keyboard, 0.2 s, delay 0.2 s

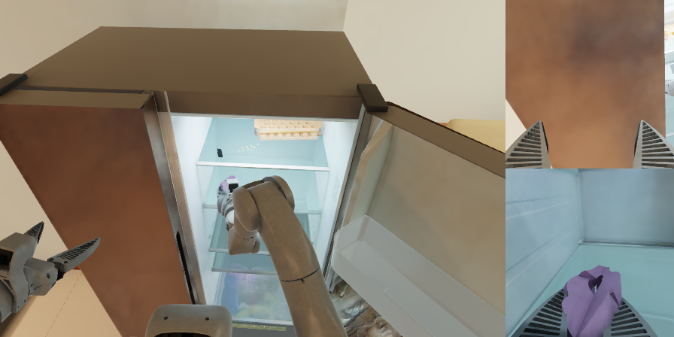R -97 821 887, -18 35 92, 98 6 17, 46. L -425 567 454, 2 36 93, 96 26 -13, 119. Camera 851, 0 63 78, 100 0 0

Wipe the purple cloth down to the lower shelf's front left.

R> d2 r9 s10 x46
